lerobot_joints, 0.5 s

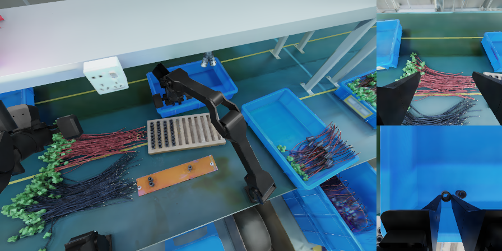R joints 25 138 123 -56 9 21, 506 -95 68, 36 0 -93, 4 -100 1, 14. L joints 0 71 74 -45 1 0, 354 299 282, 75 -1 -66, -1 -100 1, 86. Camera 0 -16 715, 47 -15 -87, -30 -95 0
{"right_j1.pos": 24.8, "right_j2.pos": 137.7, "right_j3.pos": 123.4, "right_j4.pos": -56.4, "right_j5.pos": 8.6, "right_j6.pos": 21.1, "right_grip.pos": 17, "left_j1.pos": 0.2, "left_j2.pos": 70.9, "left_j3.pos": 73.8, "left_j4.pos": -44.7, "left_j5.pos": 0.7, "left_j6.pos": 0.1, "left_grip.pos": 100}

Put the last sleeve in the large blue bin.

{"right_j1.pos": 24.3, "right_j2.pos": 141.3, "right_j3.pos": 126.2, "right_j4.pos": -57.9, "right_j5.pos": 7.6, "right_j6.pos": 20.9, "right_grip.pos": 12, "left_j1.pos": 0.2, "left_j2.pos": 70.9, "left_j3.pos": 73.8, "left_j4.pos": -44.7, "left_j5.pos": 0.7, "left_j6.pos": 0.1, "left_grip.pos": 100}
